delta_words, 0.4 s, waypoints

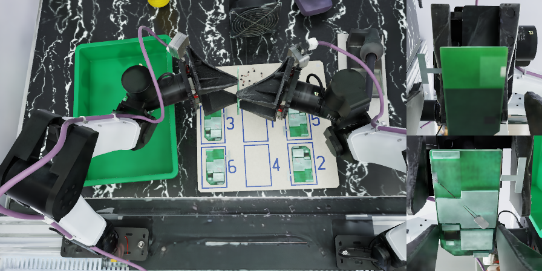R 27 662 285, -94 2 35, 2 100 0, 43. L 2 663 307, 96 0 29, 0 -100 0, 77. Camera 850, -8 95 30, 100 8 0

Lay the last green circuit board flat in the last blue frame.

R right 20 down 9 tipright 8 close 14 L left 40 down 2 away 4 tipnear 3 ccw 5 tipleft 8 open 1
